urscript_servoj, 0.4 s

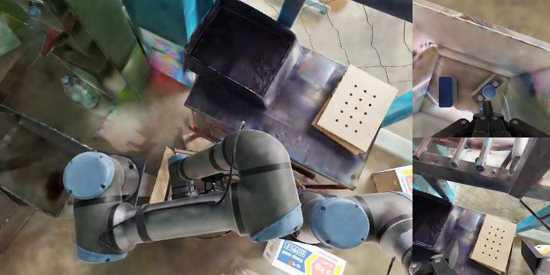R joints -74 -53 -111 -79 84 14, 367 -372 1042, 48 0 -88, 0 -100 0, 88. L joints -159 -164 -138 36 101 -88, 36 -24 316, 23 -1 -97, 31 -95 8, 0. Camera 3 14 1527, 20 4 -98, 19 -98 0
servoj([-1.2913, -0.9320, -1.9415, -1.3714, 1.4590, 0.2440]) # right
rq_move(0) # right
servoj([-2.7830, -2.8692, -2.4023, 0.6337, 1.7620, -1.5351]) # left
rq_move(255) # left

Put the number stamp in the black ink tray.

servoj([-2.7910, -2.9532, -2.3327, 0.6628, 1.7546, -1.5440]) # left
rq_move(139) # left
